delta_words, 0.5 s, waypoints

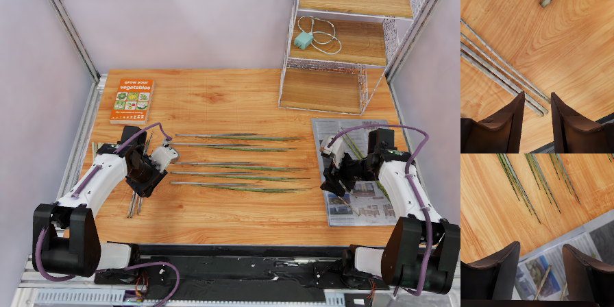R 268 864 413, -64 70 31, 47 4 88, 46. L -270 899 399, 15 97 18, 69 3 -72, 23. Camera 960, -2 86 50, 100 2 0

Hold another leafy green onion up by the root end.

R left 77 up 8 away 5 tipaway 6 ccw 10 tipleft 7 open 1 L right 31 up 4 away 19 tipaway 1 cw 15 tipright 1 open 1
